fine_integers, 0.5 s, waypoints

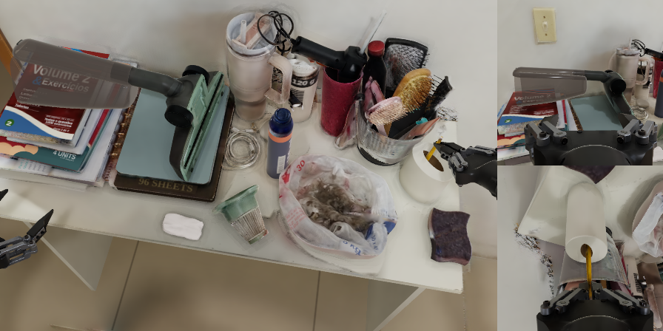R 683 -338 155, 70 48 -53, -57 82 -1, 5. L 414 340 222, 93 -24 -27, -25 -97 1, 90. Camera 131 -71 965, 48 8 -87, 17 -99 0
68283,-33758,15529,-6482,20499,3526,534,41436,34015,22243,23611,-2840,17964,8980

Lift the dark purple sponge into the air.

68277,-33947,15061,-6433,20534,3491,4524,41436,34015,22243,23611,-2840,17964,8980
